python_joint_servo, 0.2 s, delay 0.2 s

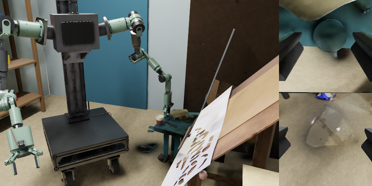R joints 109 -88 -69 -81 14 54 -8, 732 -400 258, 74 5 -67, 4 -100 -3, 75. L joints 120 88 -110 -79 -27 56 -14, 103 705 31, 0 0 -100, 55 -83 0, 56. Torso joints 448. Base. Camera 1708 -362 920, -84 42 -34, 45 89 0
right.servo_j([1.897, -1.537, -1.206, -1.420, 0.245, 0.935, -0.148])
right.gripper.move(0.075)
left.servo_j([2.089, 1.542, -1.927, -1.386, -0.471, 0.969, -0.250])
left.gripper.move(0.056)
torso.move(0.448)
base.move(0.000, 0.000, 0.000)

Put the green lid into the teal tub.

left.servo_j([2.069, 1.545, -1.925, -1.345, -0.468, 0.946, -0.241])
left.gripper.move(0.058)
